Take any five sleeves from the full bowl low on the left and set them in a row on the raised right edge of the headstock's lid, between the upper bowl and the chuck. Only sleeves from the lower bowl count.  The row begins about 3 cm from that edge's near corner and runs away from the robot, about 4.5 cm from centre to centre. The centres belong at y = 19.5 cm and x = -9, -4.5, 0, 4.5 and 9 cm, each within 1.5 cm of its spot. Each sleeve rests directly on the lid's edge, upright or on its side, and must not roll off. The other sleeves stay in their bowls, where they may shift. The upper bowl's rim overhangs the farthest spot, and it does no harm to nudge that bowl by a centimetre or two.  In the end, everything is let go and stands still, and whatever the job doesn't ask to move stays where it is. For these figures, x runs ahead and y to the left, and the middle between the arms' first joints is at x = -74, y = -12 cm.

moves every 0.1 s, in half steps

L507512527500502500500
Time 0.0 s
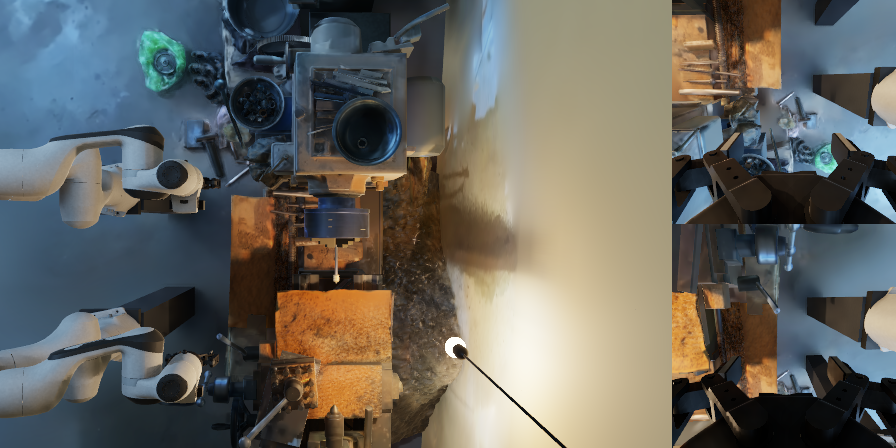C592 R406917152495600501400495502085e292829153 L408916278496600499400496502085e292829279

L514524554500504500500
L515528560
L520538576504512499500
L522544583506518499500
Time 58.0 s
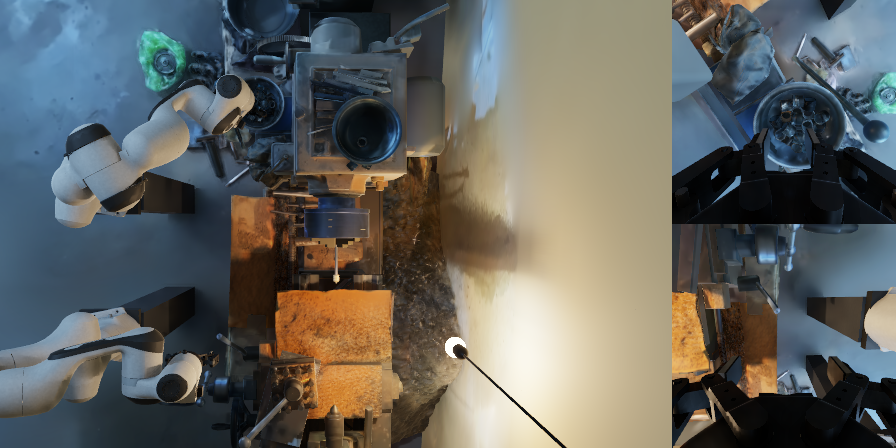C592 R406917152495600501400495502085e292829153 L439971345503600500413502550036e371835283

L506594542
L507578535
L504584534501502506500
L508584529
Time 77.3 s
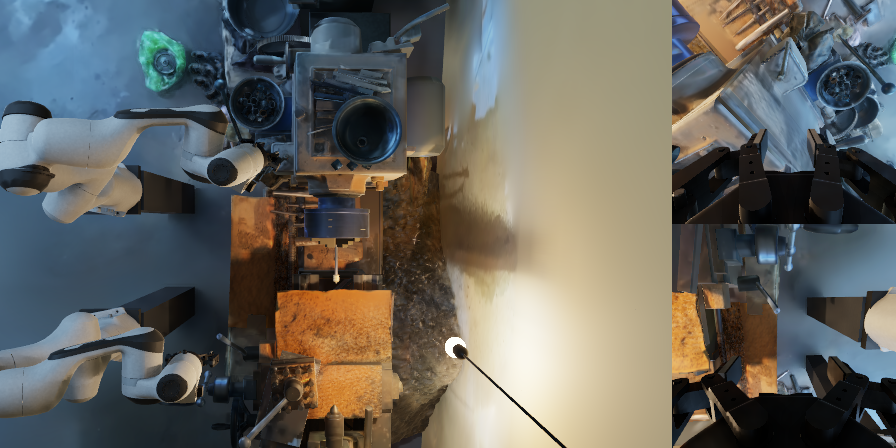C592 R406917152495600501400494502085e292829153 L462905303524593527416505555040e329823293

L470542555494474499500
L471556560492470500500
L483544550493476497500
L491548551493476497500
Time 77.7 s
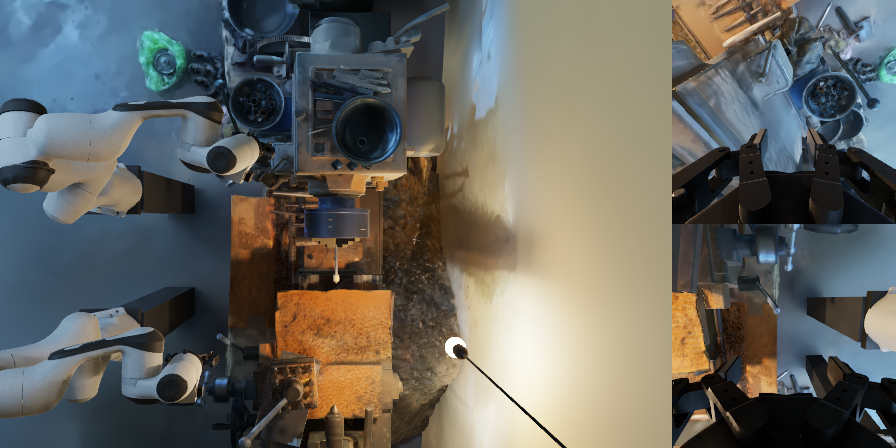C592 R406917152495600501400494502085e292829153 L455914311518595526410505544040e328823295

L500554553491472498500e530496474
L503566558489468498500
L508554551493474497500
L510560555494474499500
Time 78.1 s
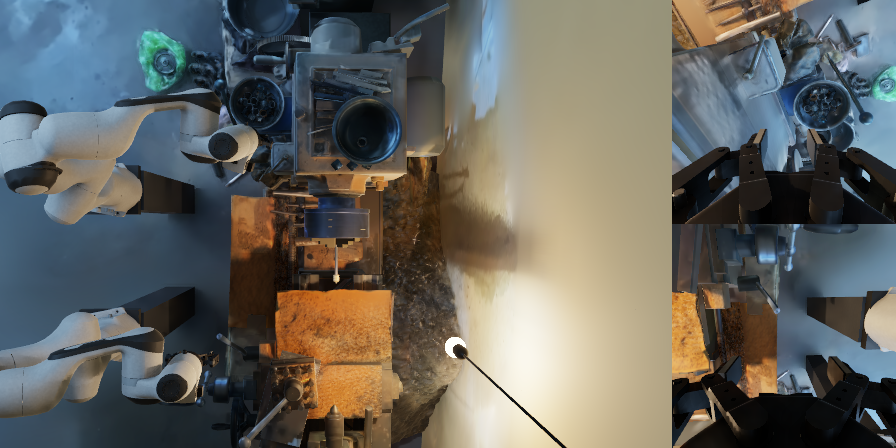C592 R406917152495600501400494502085e292829153 L452923317514596522406506533040e331823293

L512564555494472499500
L514572563492468500500
L515558556496474499500
L515560560496474499500
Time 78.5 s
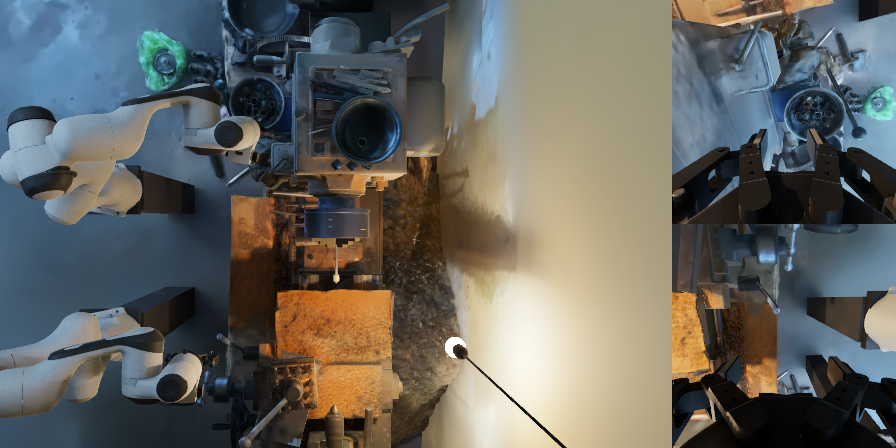C592 R406917152495600501400494502085e292829153 L451932322510598518402507519040e337823290

L514564563496474499500
L513572569494472499500
L514558563498480500500
L515562568500480500500
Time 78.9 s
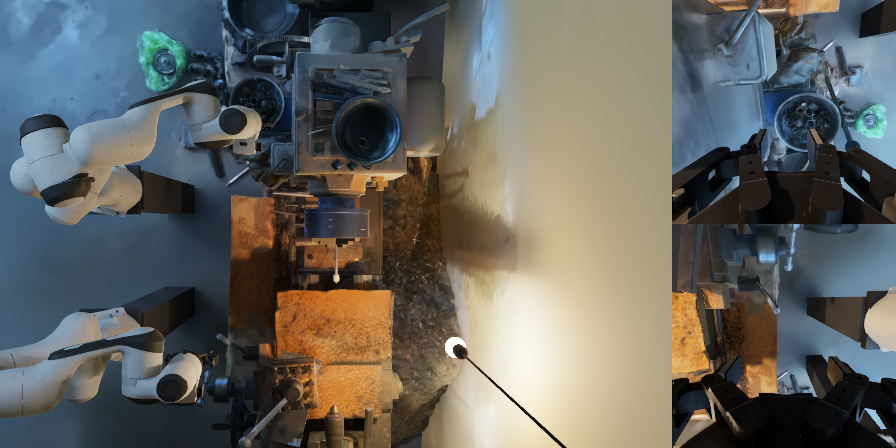C592 R406917152495600501400494502085e292829153 L449942328507599513400506506040e346824285

L515566570498478500500
L516572576496474501500
L519556570500480502500
L522560571502480502500
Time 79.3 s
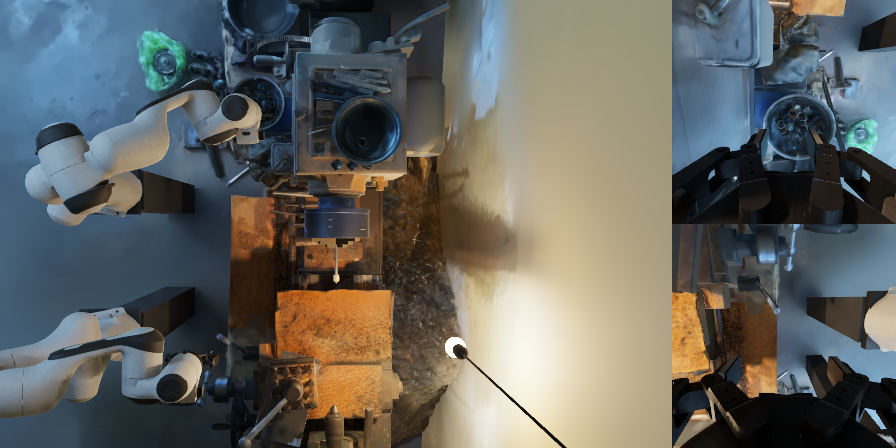C592 R406917152495600501400494502085e292829153 L447951334504600509400505494040e356827281

L524566571500478502500
L522576575498474502500
L521564567500480502500
L521570567500480502500
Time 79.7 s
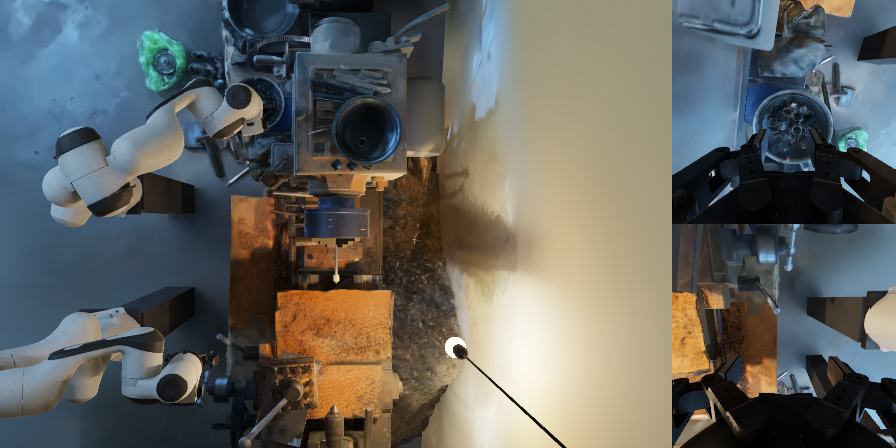C592 R406917152495600501400494502085e292829153 L446959340502600506401503483040e364831280

L522576565498480502500
L523584569496478503500
L522570561498484502500
L521578559498486502500
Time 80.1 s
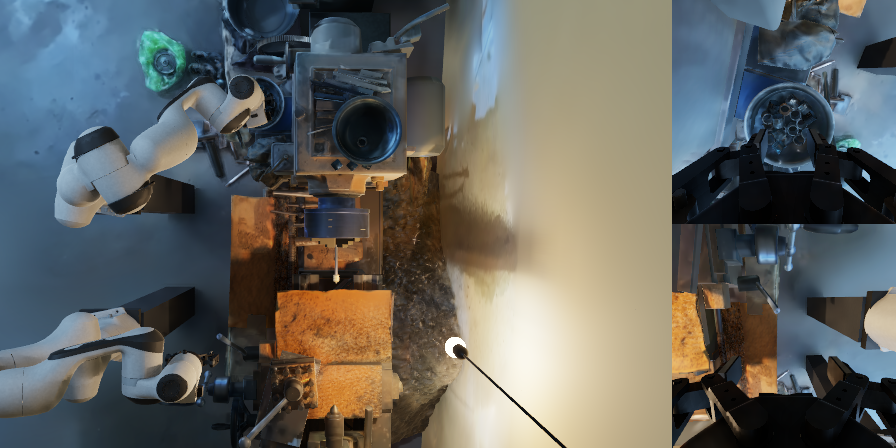C592 R406917152495600501400494502085e292829153 L445970347500600502404501471040e375838282

L523584555496486501500
L521594557496486501500
L520578551498490500500
L520584551500492500500
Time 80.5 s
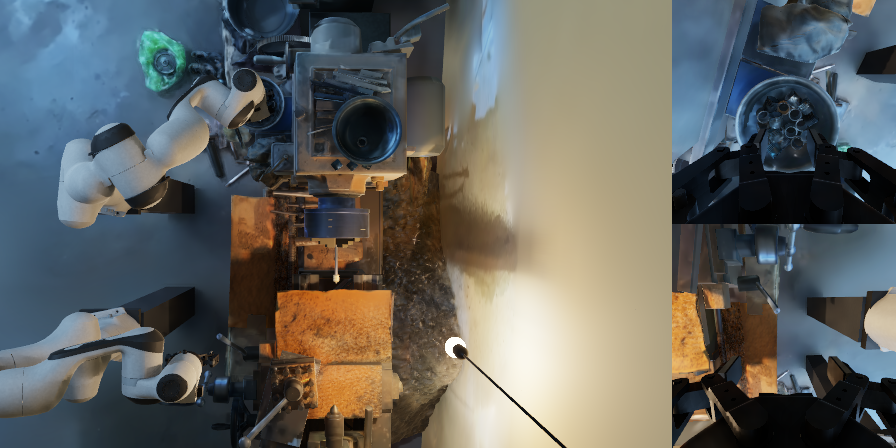C592 R406917152495600501400494502085e292829153 L445980351499600499406498465040e382844285

L523586547
L525586544
L522584543502498498500e550566539
L522566539e539554535
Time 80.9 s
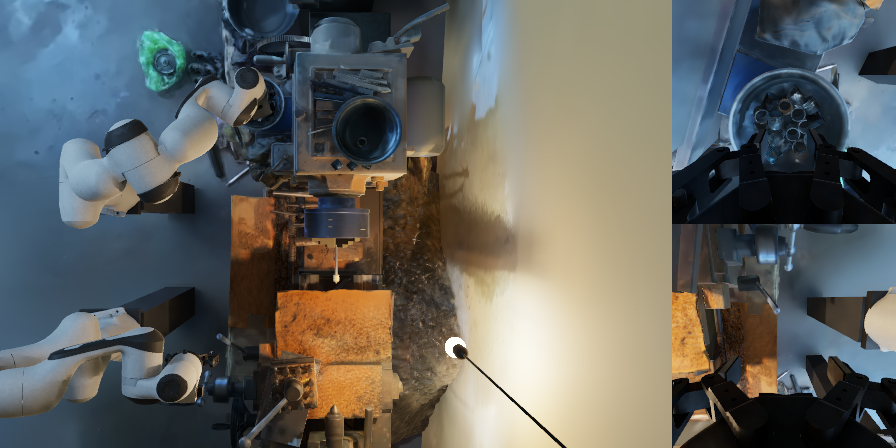C592 R406917152495600501400494502085e292829153 L445990354498600498407497463040e387850288

L523556534
L522548530
L524546528
L521544525
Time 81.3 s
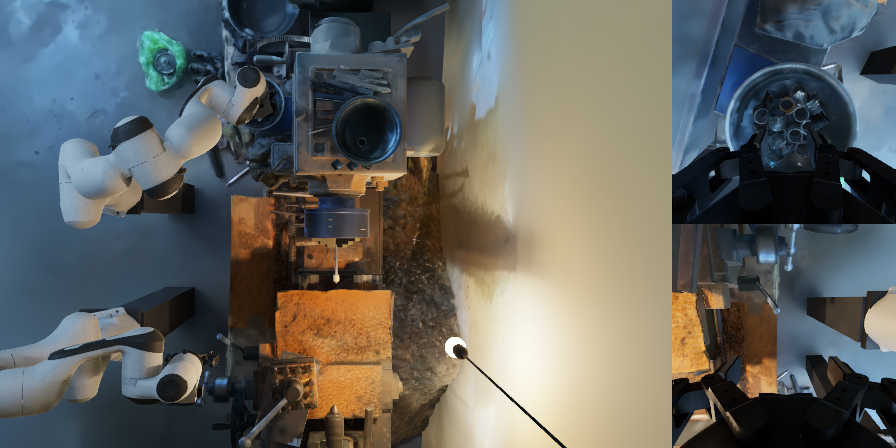C592 R406917152495600501400494502085e292829153 L445994356498600498407497463040e390854291

L521542525
L519542525
L519540525
L519540525
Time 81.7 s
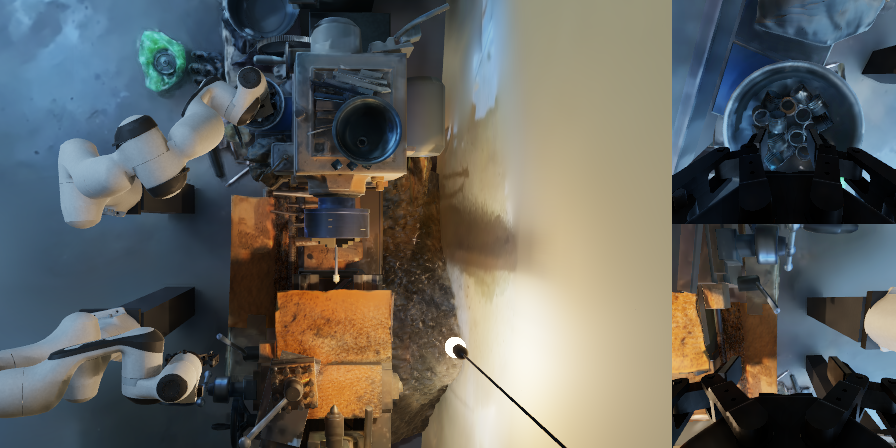C592 R406917152495600501400494502085e292829153 L445998356498600498407497463040e391856292

L519536525
L519530523
L518524521
L518522521
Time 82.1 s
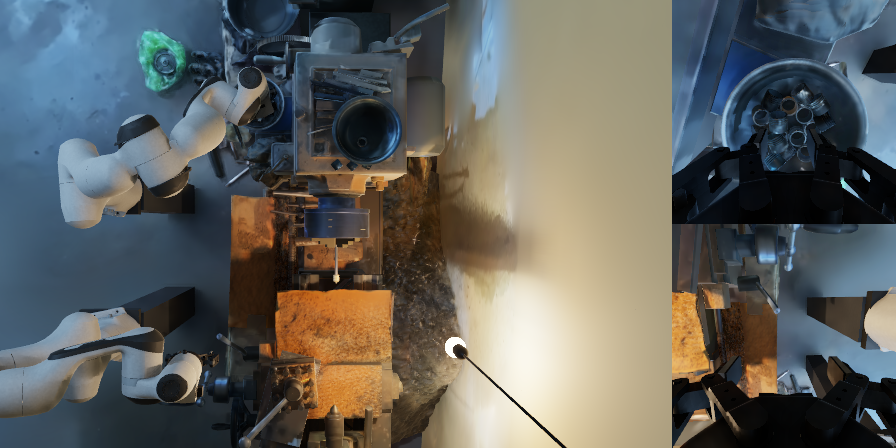C592 R406917152495600501400494502085e292829153 L445999357498600498407497463040e392857292

L518520519
L516520519
L514520518
L508516513
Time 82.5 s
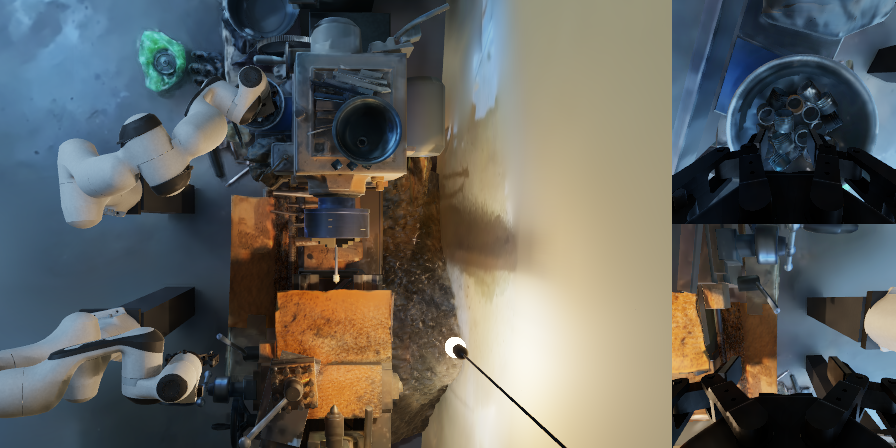C592 R406917152495600501400494502085e292829153 L447999359499600499407499463040e393859293

L505508507
L504502501
L502496500
L500494498
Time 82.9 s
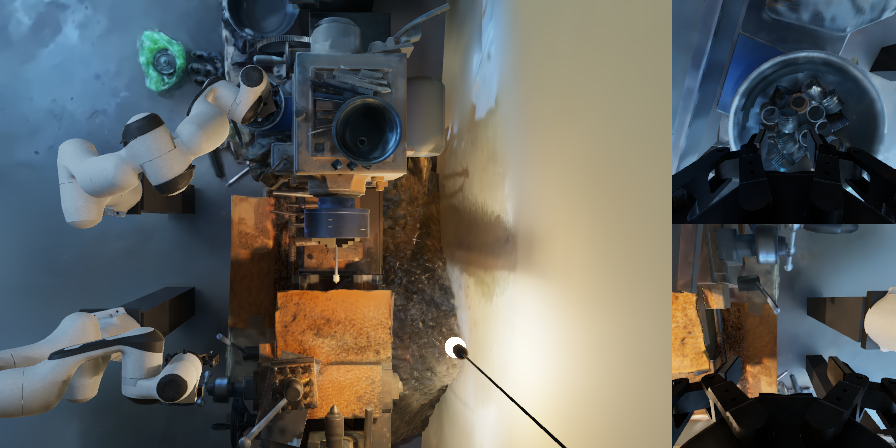C592 R406917152495600501400495502085e292829153 L448999360499600499407499463040e394860294

L498494498
L497496496
L497496496
L495496497
L495496497
L495496497
L495496497
L495512497
L495530497500498500500
L495542497
L496554501500496502500
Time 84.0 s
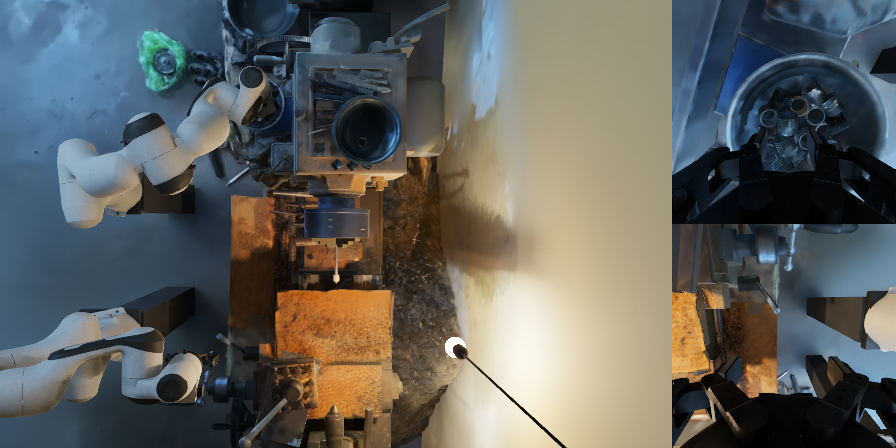C592 R406917152495600501400495502085e292829153 L447999359500600499408499462040e394861294

L496546503
L501544506
L508538509
L512536510
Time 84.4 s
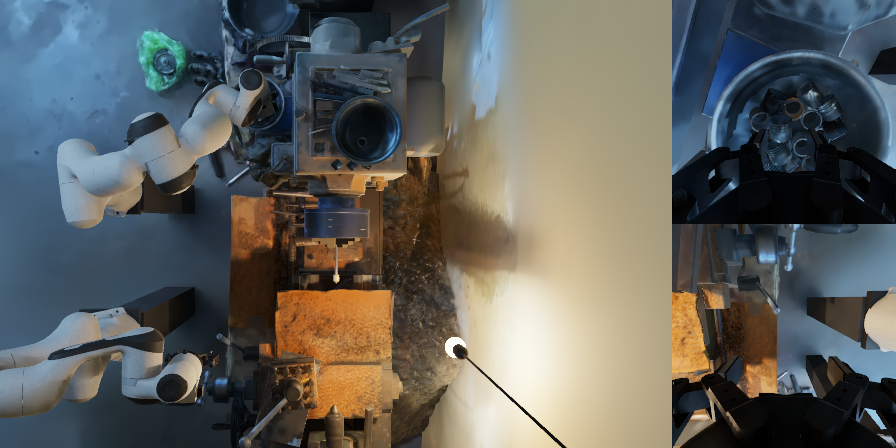C592 R406917152495600501400495502085e292829153 L446999358499600498408498461040e396864295

L512536510
L510536510
L510536510
L510530510
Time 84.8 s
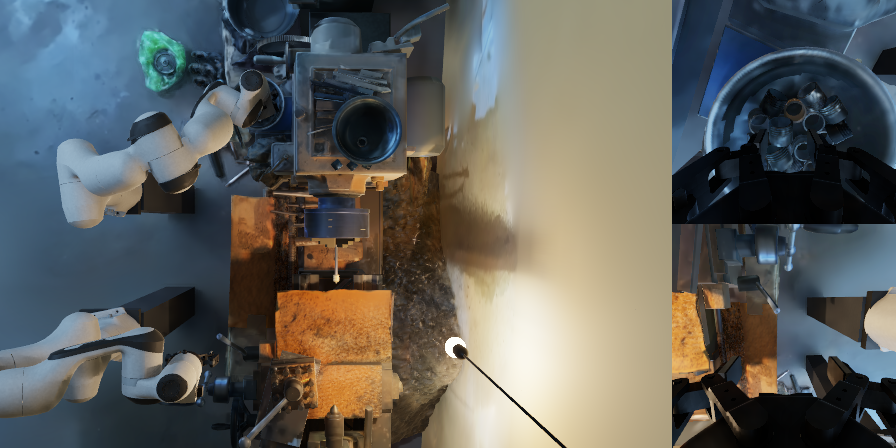C592 R406917152495600501400495502085e292829153 L446999358499600499408498460040e397866296

L510530508
L510530508
L510528508
L510524508
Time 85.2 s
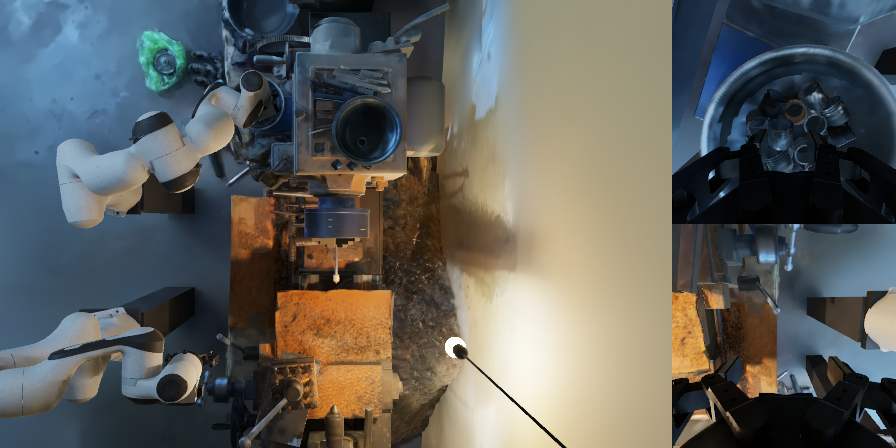C592 R406917152495600501400495502085e292829153 L446999358499600499408498460040e397868296

L510520508
L512516508
L512514508
L509514506
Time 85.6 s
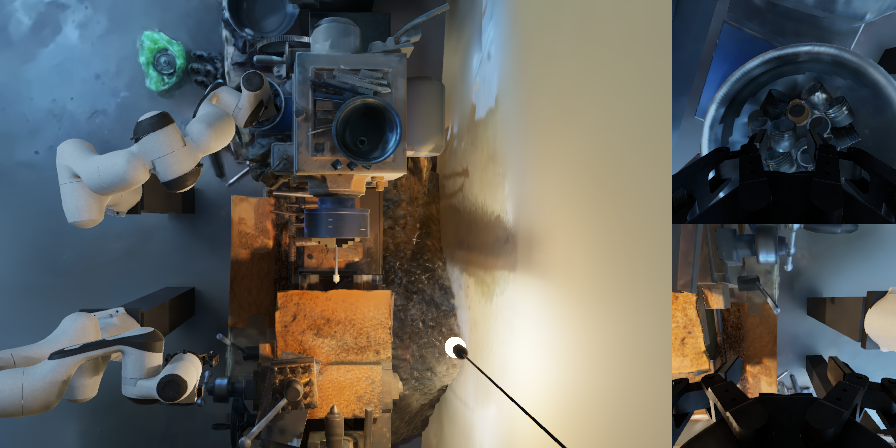C592 R406917152495600501400495502085e292829153 L447999359499600499408498461040e398869297

L505510505
L503506504
hold
hold
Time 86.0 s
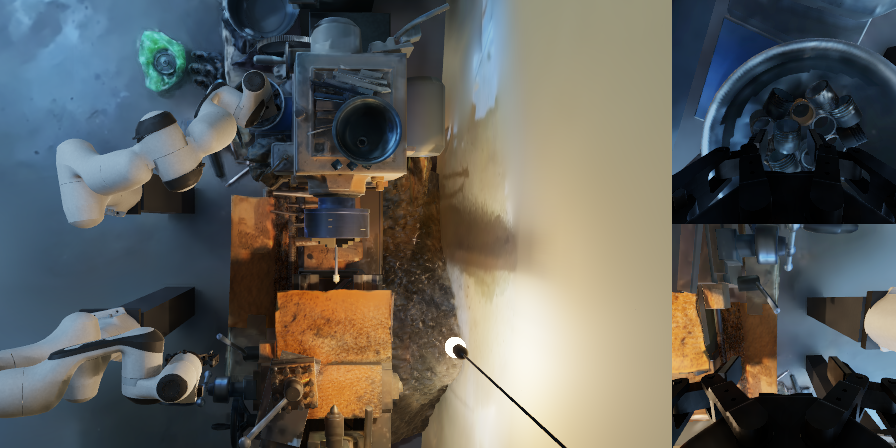C592 R406917152495600501400495502085e292829153 L447999360499600499408499461040e398870297

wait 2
L498498498
L498498498
L498498498
L498498498
L498498498
L498498498
L498498498500500500460
L498498498500500500460
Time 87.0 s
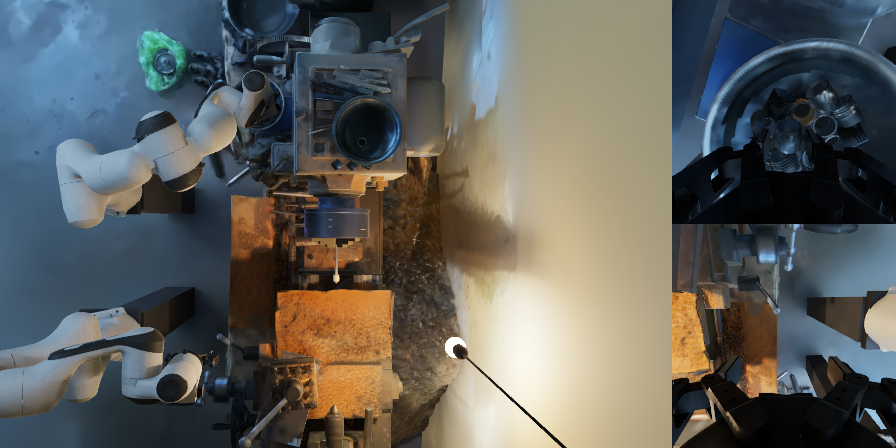C592 R406917152495600501400495502085e292829153 L447999360499600499408499461032e398870297

L498498498500500500464
L498498498500500500472
L498498498500500500473
L498498498500500500473
L498498498
L498498498
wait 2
L498488498
L500480498
L498462498
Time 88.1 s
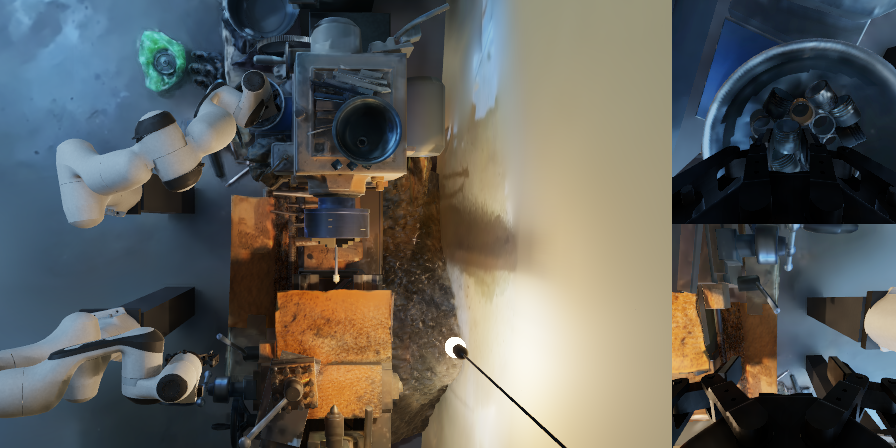C592 R406917152495600501400495502085e292829153 L447999359499600499408499461027e398869297

L498448500
L488424510511502506490
L477404517523502512490
L465388521530502519490
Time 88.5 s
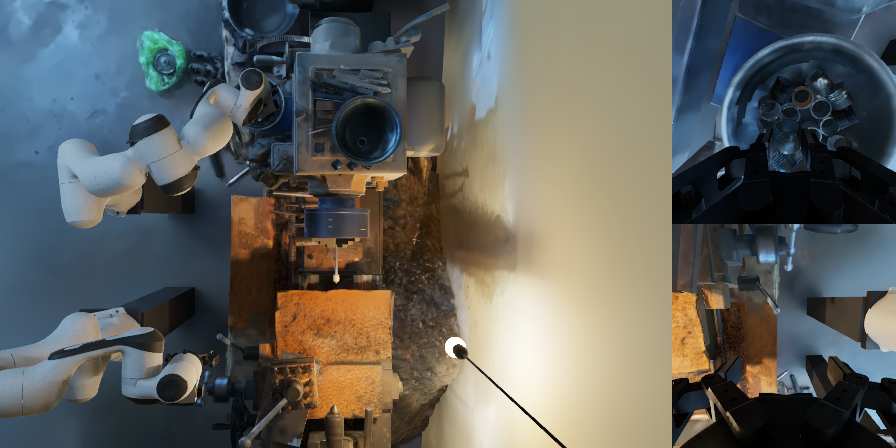C592 R406917152495600501400495502085e292829153 L446999363499600505408501462027e396864293

L459380522534498520490
L468412512525498516490
L476448502514496510490
L482478499507496507490
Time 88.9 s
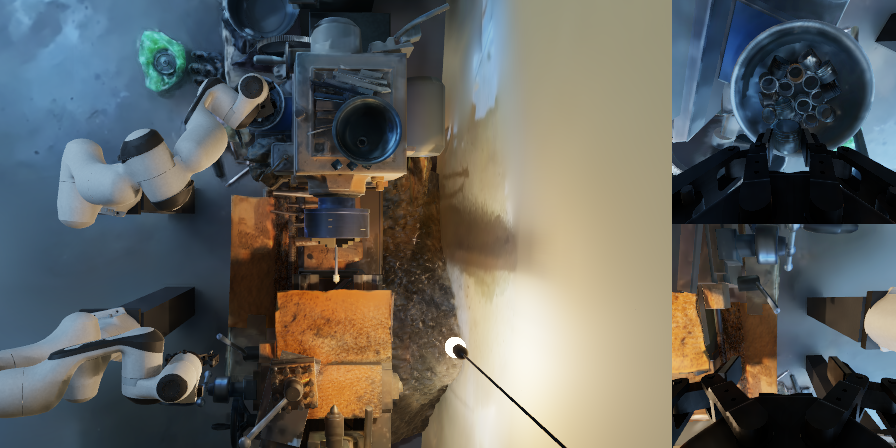C592 R406917152495600501400495502085e292829153 L444993364494598516407501462027e394857283

L484494503505496507490
L489496506505498507490
L495494505505498505490
L499494504
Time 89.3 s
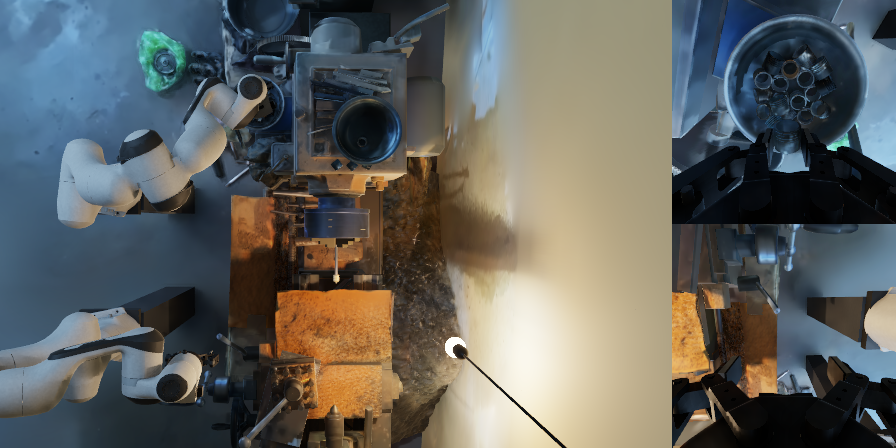C592 R406917152495600501400495502085e292829153 L442993365492598518408500461027e393857283

L500496502
hold
hold
hold
